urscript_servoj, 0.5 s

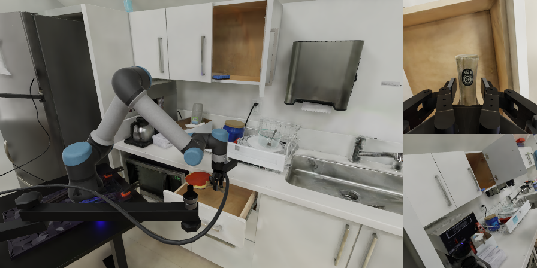R joints -231 -54 99 -135 -90 34, 497 -407 19, 0 0 -100, -100 -9 0, 37. Camera -196 -978 657, 66 66 -37, 71 -71 0
servoj([-4.0387, -0.9462, 1.7265, -2.3561, -1.5688, 0.5883])
rq_move(145)

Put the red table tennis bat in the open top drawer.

servoj([-4.0405, -0.6994, 1.7337, -2.6046, -1.5691, 0.5863])
rq_move(254)
